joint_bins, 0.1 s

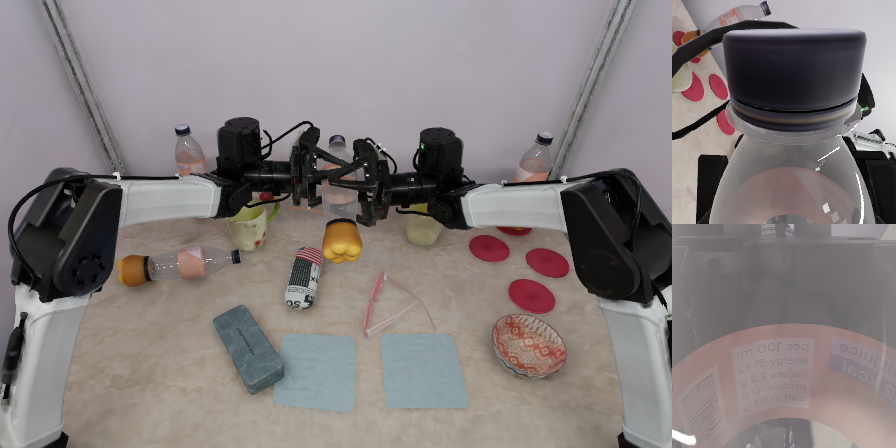R joints 30 124 90 29 -65 62, 403 6 232, -8 100 -4, 39 0 -92, 94. L joints -29 126 96 25 60 -63, 437 -4 243, 2 -100 -5, -37 -5 93, 62. Camera -170 3 654, 76 0 -65, 0 -100 0

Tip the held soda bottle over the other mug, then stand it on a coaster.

128 128 128 128 128 128 255 128 128 128 128 128 128 90
